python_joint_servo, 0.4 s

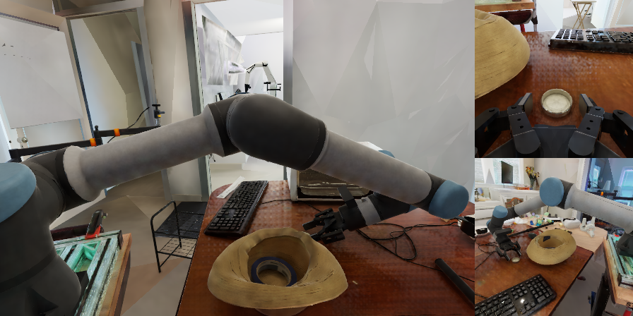R joints -182 -13 38 -53 -71 -170, 620 189 25, -82 36 -44, 40 91 0, 60. Camera 269 -379 455, 23 93 -28, 97 -25 -5
arm.servo_j([-3.184, -0.222, 0.660, -0.924, -1.237, -2.971])
arm.gripper.move(0.060)

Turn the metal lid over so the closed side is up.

arm.servo_j([-3.180, -0.242, 0.705, -0.953, -1.232, -2.969])
